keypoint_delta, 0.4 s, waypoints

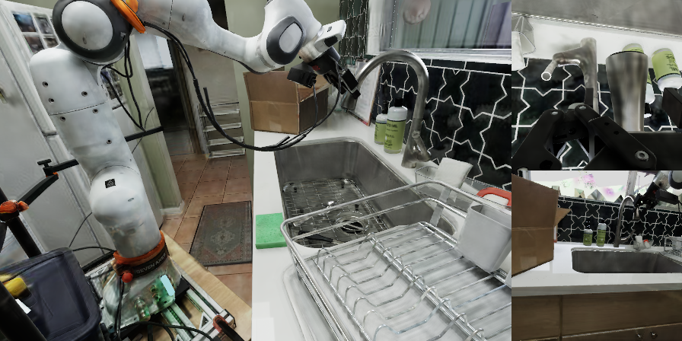R 272 157 795, 61 77 17, -21 -5 98, 69. Camera 683, -5 44 90, 99 11 0

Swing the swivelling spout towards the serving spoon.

R510498504493496539509499462
